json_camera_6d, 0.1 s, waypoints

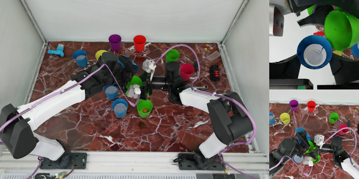R -5 -9 877, -98 -4 19, -15 76 -63, 67. L -32 -96 837, 63 -21 75, -41 73 55, 71. Camera 923, 1 -52 -86
{"right": {"position": [-0.005, -0.009, 0.877], "rotation": [0.123, 0.647, 0.752, -0.153, 0.761, -0.630], "gripper": 0.067}, "left": {"position": [-0.032, -0.096, 0.837], "rotation": [0.658, 0.653, -0.374, -0.410, 0.728, 0.549], "gripper": 0.071}}

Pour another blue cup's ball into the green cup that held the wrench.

{"right": {"position": [-0.005, -0.009, 0.877], "rotation": [0.129, 0.645, 0.753, -0.157, 0.763, -0.627], "gripper": 0.063}, "left": {"position": [-0.032, -0.099, 0.837], "rotation": [0.623, 0.313, -0.717, -0.161, 0.948, 0.274], "gripper": 0.068}}
